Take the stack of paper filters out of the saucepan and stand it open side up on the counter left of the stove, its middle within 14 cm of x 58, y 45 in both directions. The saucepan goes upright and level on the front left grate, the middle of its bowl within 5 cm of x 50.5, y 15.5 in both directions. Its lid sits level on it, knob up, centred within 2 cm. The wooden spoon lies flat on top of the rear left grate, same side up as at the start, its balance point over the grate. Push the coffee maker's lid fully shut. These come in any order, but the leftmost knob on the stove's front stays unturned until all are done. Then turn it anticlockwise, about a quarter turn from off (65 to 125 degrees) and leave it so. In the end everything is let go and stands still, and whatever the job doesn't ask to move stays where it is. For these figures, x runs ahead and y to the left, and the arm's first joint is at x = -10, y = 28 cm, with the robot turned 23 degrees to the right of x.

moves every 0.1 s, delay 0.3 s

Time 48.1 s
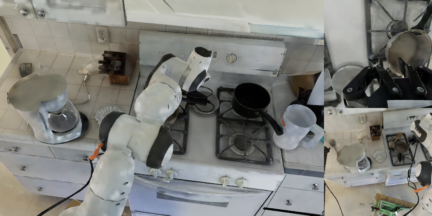C552 R525765460483599502402483513040e483669356

R498505506500499504500
R498505506500499504500
R499505506500498503500
R501503505
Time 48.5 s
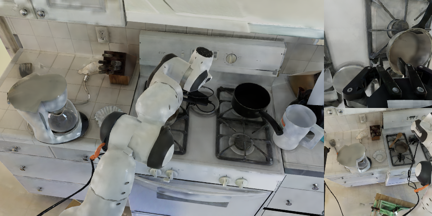C552 R525765461482598502403482513040e483670356

R501502504
R500500502
hold
R499498499
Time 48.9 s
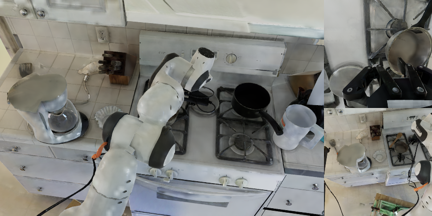C552 R525767462479598502403479512040e484672357

R499498499
R499499498
R499499498
R499499498
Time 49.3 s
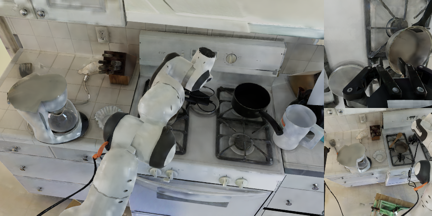C552 R525767463479598502403479512040e485673358

R499499498
R499499498
R499499498
R495514498
R491528499
R490534500
R491539502
R492541504
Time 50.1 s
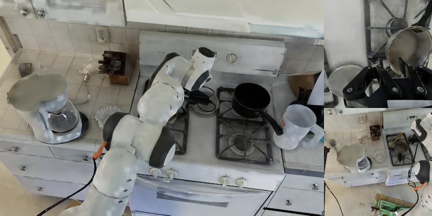C552 R524767462479598501403479511040e484674358

R495531505
R497523505
R498517505
R499511505
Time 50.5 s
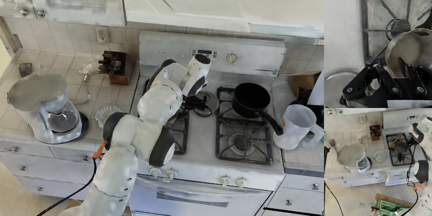C552 R521777462479598500403479511040e484675360

R500508505
R500506505503500499460
R500506506503500499460
R500506505503500500463
